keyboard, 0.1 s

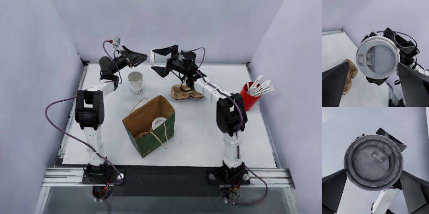R -33 664 681, -81 6 59, -11 96 -24, 90. L -90 666 699, 84 -24 48, 13 -79 -60, 86. Camera 965, 0 86 52, 100 1 0

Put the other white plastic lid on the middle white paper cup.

R> a1 s1 x4
